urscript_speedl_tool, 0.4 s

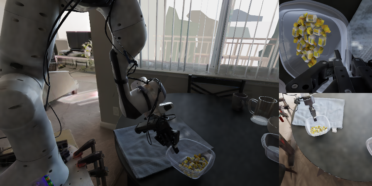R 156 504 535, 47 81 -35, -62 59 52, 16. Camera 557, 0 40 92, 100 0 0

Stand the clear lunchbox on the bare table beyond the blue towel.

speedl(in_tool([-0.004, -0.032, -0.062, 0.00, 0.00, 0.00]), a=5)
rq_move(255)
